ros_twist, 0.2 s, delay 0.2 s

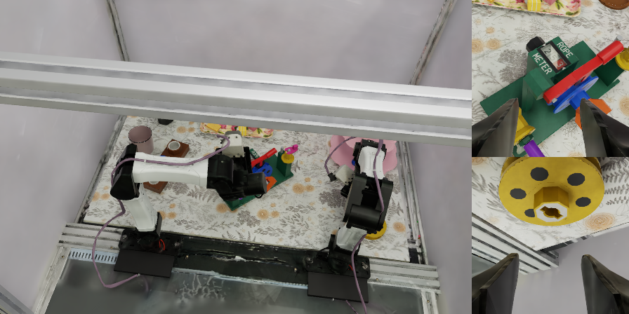R 173 -399 103, -8 -15 -99, 84 -55 1, 47. L 179 35 278, 97 2 -26, 6 -99 16, 44. Camera -585 -59 1262, 62 8 -78, 13 -99 0

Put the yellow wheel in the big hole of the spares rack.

right_twist: {linear: {x: -0.004, y: 0.000, z: -0.029}, angular: {x: 0.00, y: 0.02, z: 0.01}}
right_gripper: {position: 0.048}
left_twist: {linear: {x: -0.003, y: 0.000, z: 0.003}, angular: {x: 0.00, y: 0.00, z: 0.01}}
left_gripper: {position: 0.044}
